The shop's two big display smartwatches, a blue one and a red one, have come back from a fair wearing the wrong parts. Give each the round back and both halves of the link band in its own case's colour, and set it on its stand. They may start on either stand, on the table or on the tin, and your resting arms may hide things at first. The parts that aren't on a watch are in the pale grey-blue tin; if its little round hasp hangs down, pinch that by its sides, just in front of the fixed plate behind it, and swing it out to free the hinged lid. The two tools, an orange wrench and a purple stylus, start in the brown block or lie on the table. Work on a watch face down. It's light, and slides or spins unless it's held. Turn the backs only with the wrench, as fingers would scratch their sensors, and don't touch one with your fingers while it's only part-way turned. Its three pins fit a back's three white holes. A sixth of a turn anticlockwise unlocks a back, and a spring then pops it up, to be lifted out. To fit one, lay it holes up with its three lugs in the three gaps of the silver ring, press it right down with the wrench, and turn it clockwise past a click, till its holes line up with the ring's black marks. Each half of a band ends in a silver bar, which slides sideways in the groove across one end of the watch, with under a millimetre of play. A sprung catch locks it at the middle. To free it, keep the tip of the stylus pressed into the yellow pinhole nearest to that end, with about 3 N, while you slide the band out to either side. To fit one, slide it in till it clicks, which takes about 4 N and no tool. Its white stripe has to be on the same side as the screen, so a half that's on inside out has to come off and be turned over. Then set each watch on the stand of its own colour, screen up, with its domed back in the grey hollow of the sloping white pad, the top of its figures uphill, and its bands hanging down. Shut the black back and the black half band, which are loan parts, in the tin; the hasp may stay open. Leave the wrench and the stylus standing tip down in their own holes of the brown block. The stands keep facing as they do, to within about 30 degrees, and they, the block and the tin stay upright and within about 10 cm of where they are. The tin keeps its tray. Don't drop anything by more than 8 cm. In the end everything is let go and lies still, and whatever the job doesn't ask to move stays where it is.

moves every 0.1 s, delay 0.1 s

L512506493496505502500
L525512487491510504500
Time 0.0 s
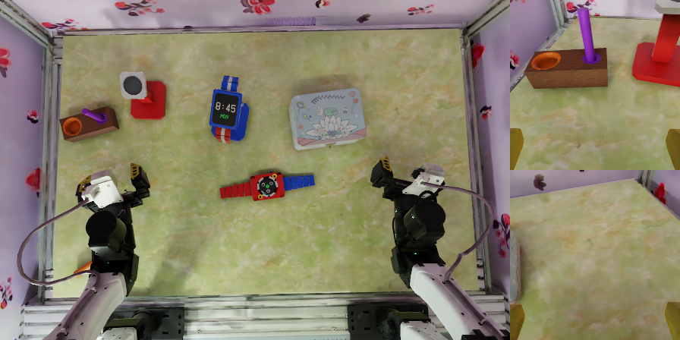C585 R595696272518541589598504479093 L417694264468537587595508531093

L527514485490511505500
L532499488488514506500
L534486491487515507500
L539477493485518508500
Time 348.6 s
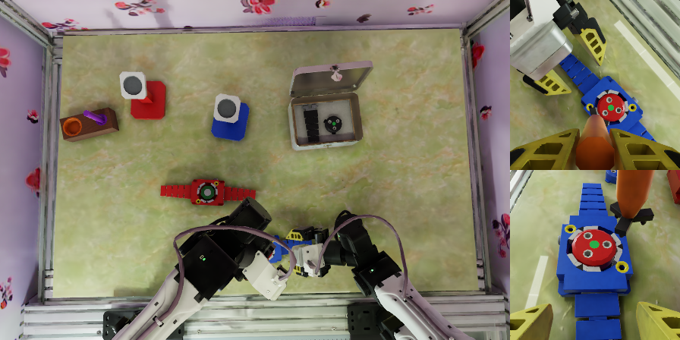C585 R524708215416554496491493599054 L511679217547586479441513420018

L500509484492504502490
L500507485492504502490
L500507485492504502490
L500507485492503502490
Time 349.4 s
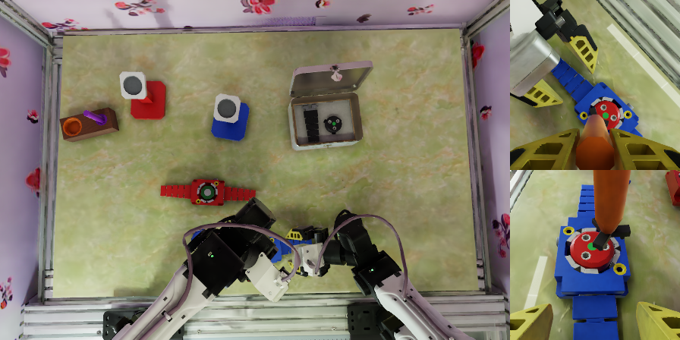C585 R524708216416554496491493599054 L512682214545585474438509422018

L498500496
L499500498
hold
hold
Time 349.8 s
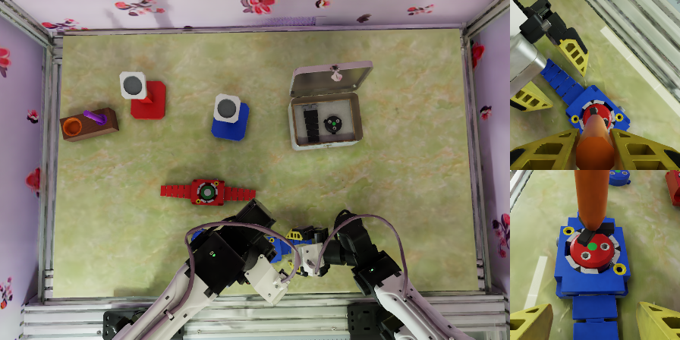C585 R524707216416554496491493599054 L511682212544585471438506422018

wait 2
R499505500498500499500 L500501501
R498509501497499498500 L500503501499500500490
R497511501496499497500 L500505502
R496510501496499497500 L501507502499500501490
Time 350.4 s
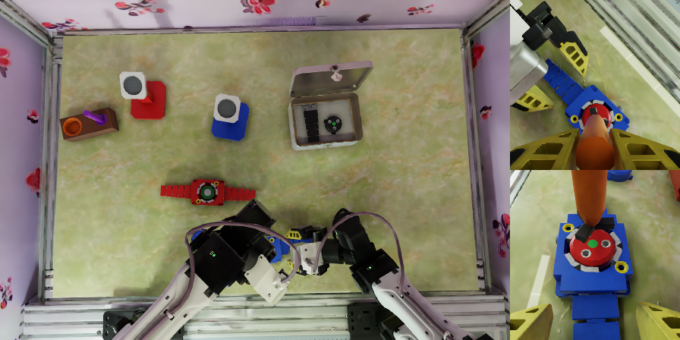C585 R523709216417555494490495599054 L511682212544585471437505422018

R498507500497499498500 L500506502
R499507499497499498500 L500506504
R500508498497500498500 L499506505499499501490
R500509498496500498500 L499505505
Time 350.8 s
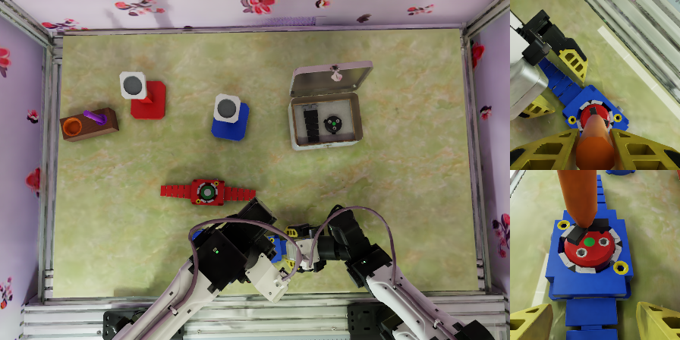C585 R522711217418557492489498599054 L511684212543585469437504422018

R500510498496500497500 L500504504
R500506499 L500501503
R501503499 L500500503
R502502498499500499466 L499500503
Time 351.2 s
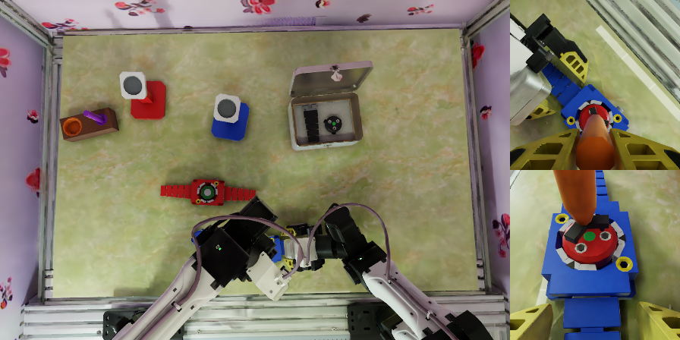C585 R522713216419558490488501599054 L511685212542585469437502422018

R502502498499500499466 L499500503
R502502498499500499483 L499500503
R502502499499500499486 L499500503
R502502499499500499486 L499501502
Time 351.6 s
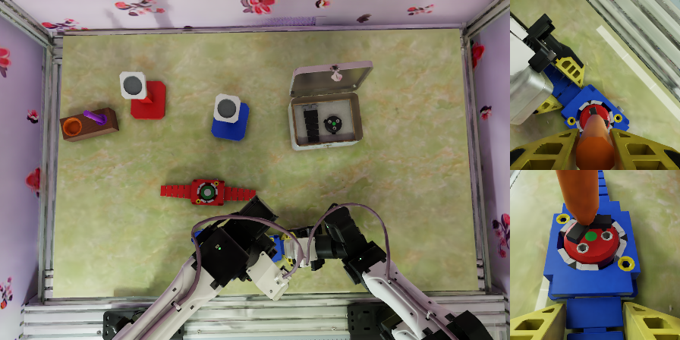C585 R522714216419558490488501599035 L511685213542585469437503422018

R502502499499500499486
R502502499
R502502499
R502503499
R501504498
R501503498
R501504498
R502504499
R501504499
R501503498
R501503498
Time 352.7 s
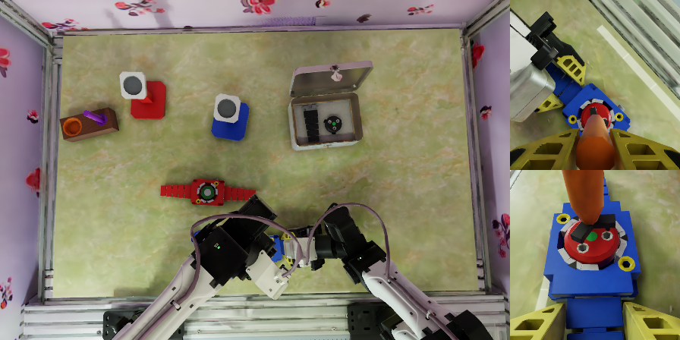C585 R521714216419558489488501599035 L511685213542585469438503422018

R502503499
R502503499
R502503499
R502503498
R502503498
R502503498
R502503499
R502503499 L500503500
R502503498 L500505501499498501490
R502503498 L500505501
R502503498 L500505500
R502503498 L500504500
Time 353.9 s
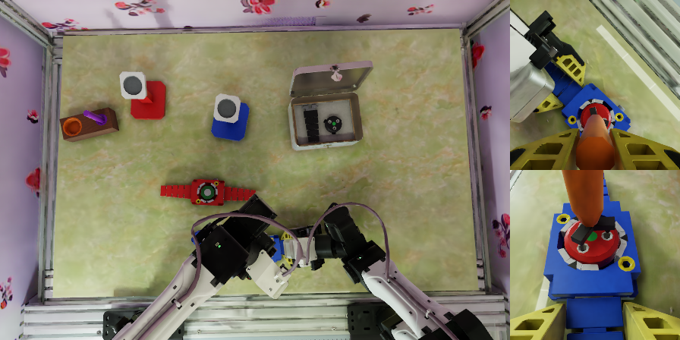C585 R521714216419558489487501599035 L511685213542585469438502422018

R502503498 L501503500
R502503499 L501504501
R502503499 L501505501
R502503499 L501505501
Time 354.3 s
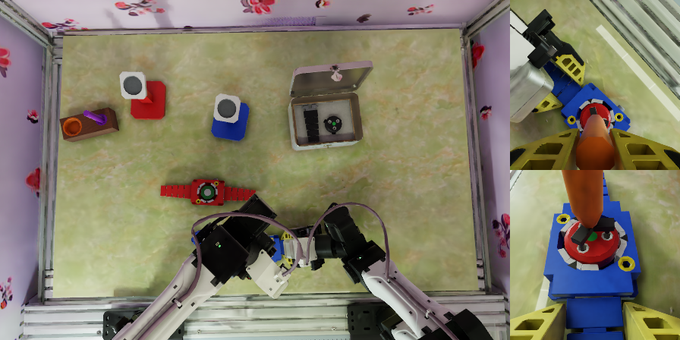C585 R521714216419558489487501599035 L511686213542585469438502422017

R502503499 L501504501
R502503499 L502505501499499501490
R502503499 L502506501
R502503499 L502507502498499502490
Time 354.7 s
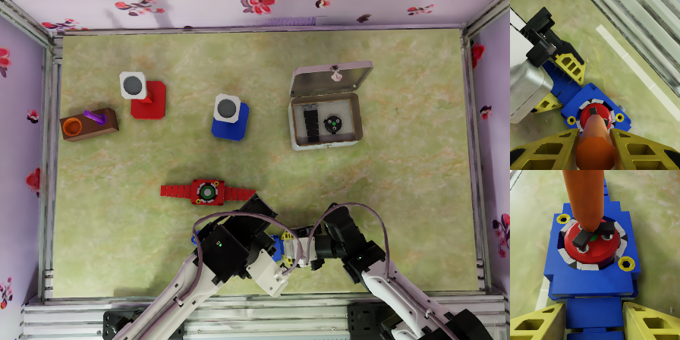C585 R521714216419557489487501599035 L511687213542585468438501422017

R501502499 L502506502
R501502499 L502503501
R501502499 L501501501
R502502500 L501502501
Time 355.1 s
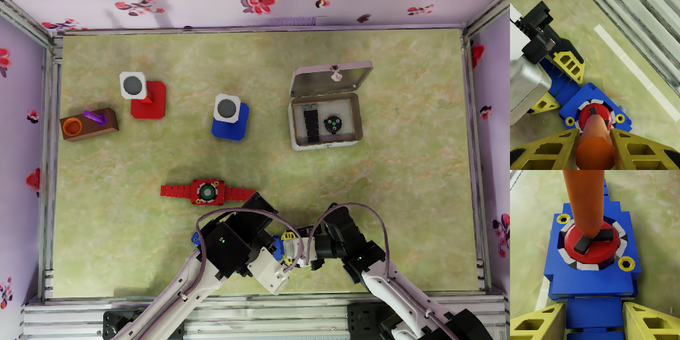C585 R521714216419557489487501599035 L511688214541585467438500422017

R502502500 L501502501
R502502499 L501502501
R501502499 L501501501
R501502499 L501501501
R501502499 L501501501
R501502499
R501502499
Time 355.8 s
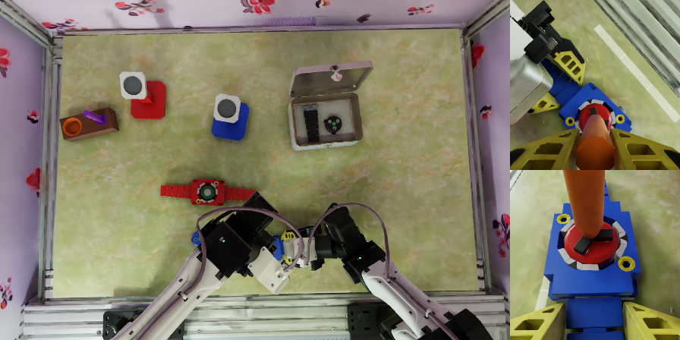C585 R521714216419557489487501599035 L511688214541585467439499421017

R501502499
R502502499
R501502499
R501502499 L504501504501493501490
R501502499 L508500506501486501490
R502502499 L507500507501479501490
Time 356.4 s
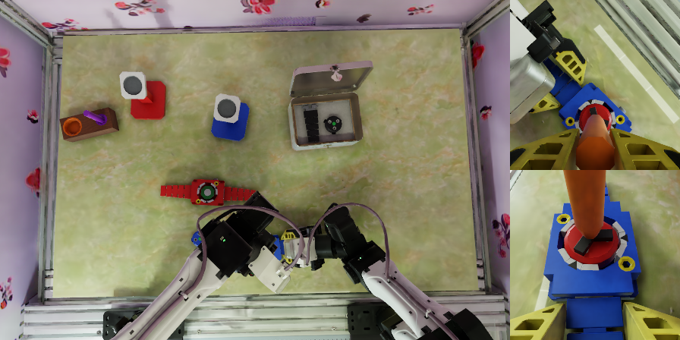C585 R521714216419557489487501599035 L512688214541585467441498419018

R501502499 L505501506502475500490
R501502499 L503501505503473499490
R501502499 L503501505503472500490
R501502499 L503500505503472500490
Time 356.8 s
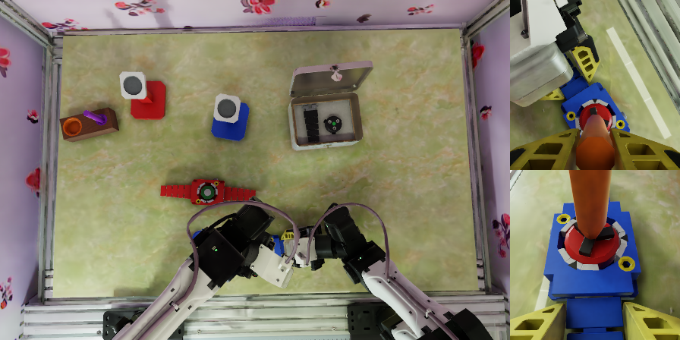C585 R521714216419557489487501599035 L512688215547585476460496408018

R501502499 L502501505503471500490
R501502499 L501501504503471500490
R501502499 L500501505503470500490
R501502499 L500501505503470500490
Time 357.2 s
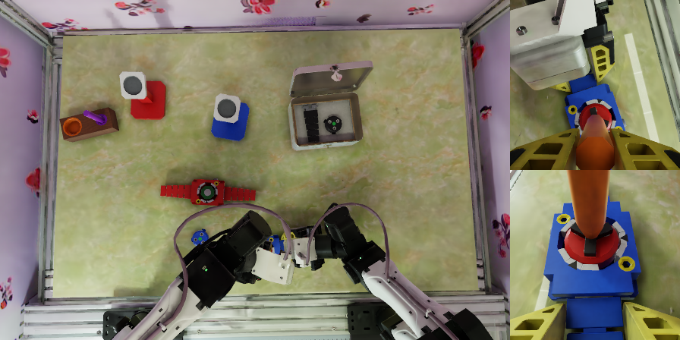C585 R521714216419557489487501599035 L512688215550586489485497401018

R502502499 L499501505502469500490
R501502499 L498501505502469500490
R501502499 L497501505502469500490
R501502499 L496501504502469500490
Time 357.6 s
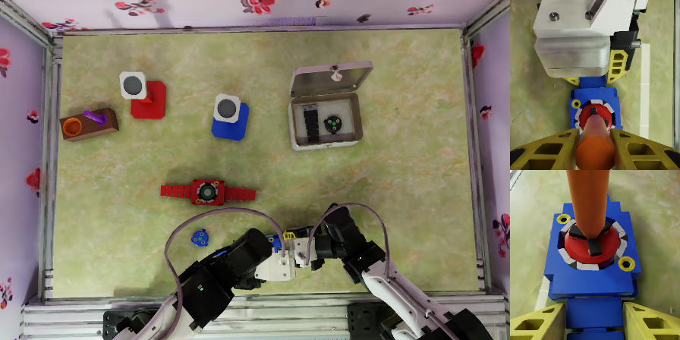C585 R521714216419557489487501599035 L512688215550586504511498401018

R501502499 L495501504502469500490
R501502499 L496502501502476499490
R501502499 L496502497502484499490
R501502499 L497502496502490499490
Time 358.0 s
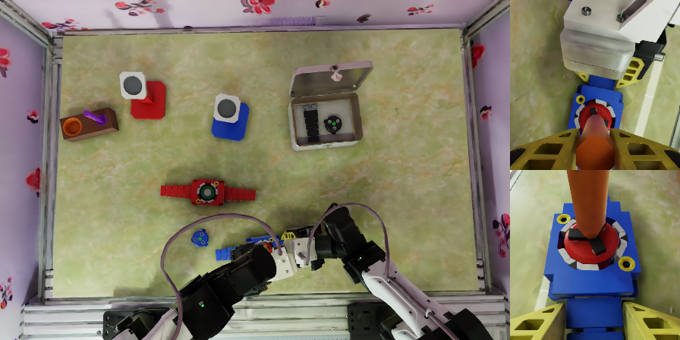C585 R521714216419557489487501599035 L512688216547587516534499406018

R501502499 L497502496501494499490
R501502499 L496499496501496498490
R501502499 L495497496502497497490
R501502499 L495494495502498496490
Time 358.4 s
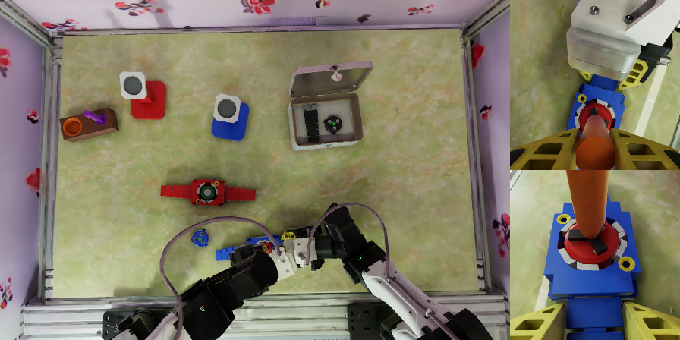C585 R521714216419557489487501599035 L512688216546587519539500408017

R501502499 L494491495503498496490
R501502499 L494488495503498496490
R501502499 L494486494503498495490
R501502499 L493481493504499494490
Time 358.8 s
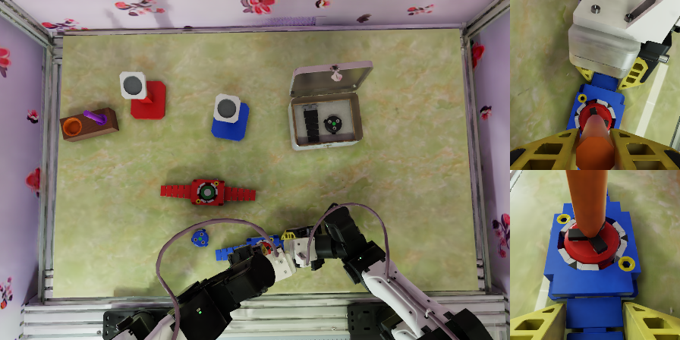C585 R521714216419557489487501599035 L512688215548586520540500408017

R501502499 L492479493505499493490
R501502499 L492479493505499493490
R501501499 L493480494505499494490
R501501499 L494481495504499494490
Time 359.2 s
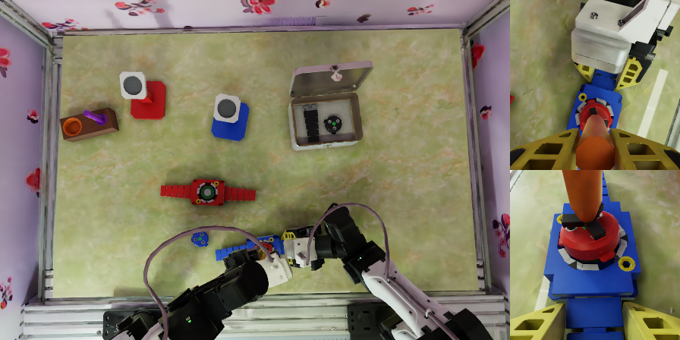C585 R521714216419557489487501599035 L510684214551583523540500408017

L494481496505499494490
L494480496505499494490
R501501499 L494479497505499493490
R501500499 L495480498505499494490
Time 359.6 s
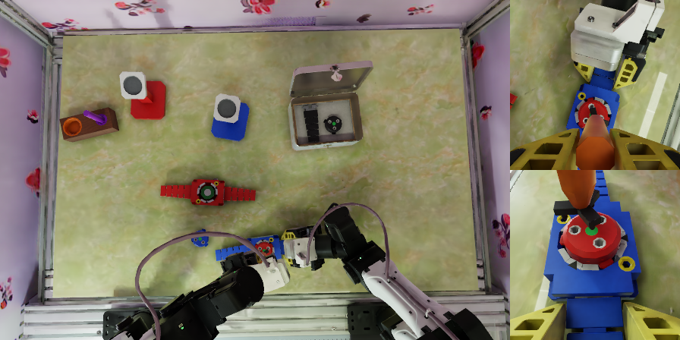C585 R521714216419557489487501599035 L510682213553582524540501408017

R501500499 L496484498504499495490
R501500499 L496487498504499496490
L497488499504499496490
L497488499504499496490
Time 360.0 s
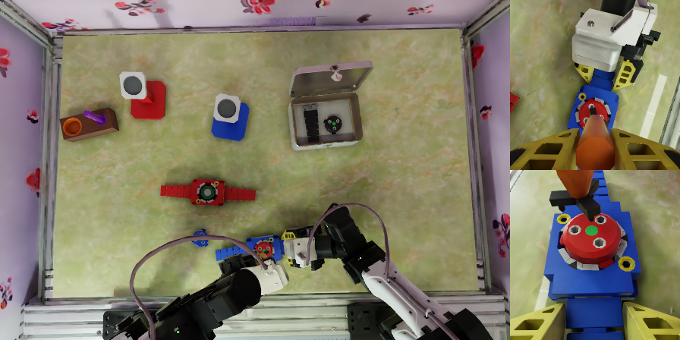C585 R521714216419557489487501599035 L509680213554581524540501408017

L497487499504499496490
L498488500503499496490
L499491501503499497490
L499497502
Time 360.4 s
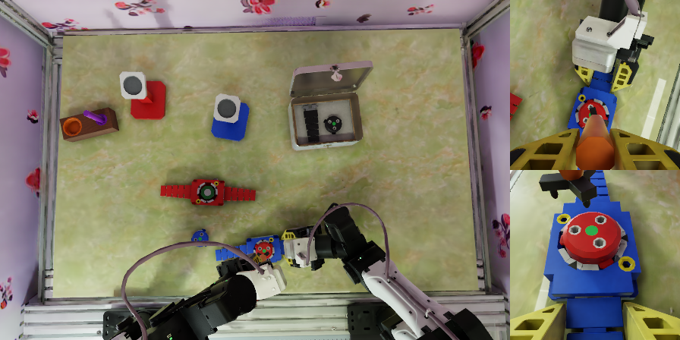C585 R521714216419557489487501599035 L509678212556579526540502408017

hold
L501500502
L502498502
L502498502
